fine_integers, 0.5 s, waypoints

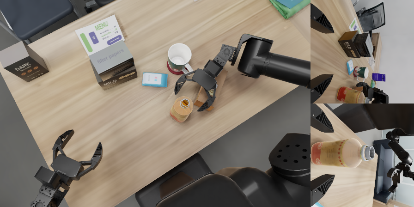R 299 -181 86, -29 85 -43, 95 32 0, 94. L 378 147 160, 54 -78 -30, -82 -57 -1, 94. Camera 210 1 874, 19 -12 -97, -53 -85 0
29908,-18095,8569,-12341,-17110,-7721,9440,37768,14677,15967,19185,-10105,14140,9398

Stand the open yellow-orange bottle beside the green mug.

29190,-16328,7770,-12257,-17070,-7771,5474,37763,14651,15961,19194,-10089,14141,9422
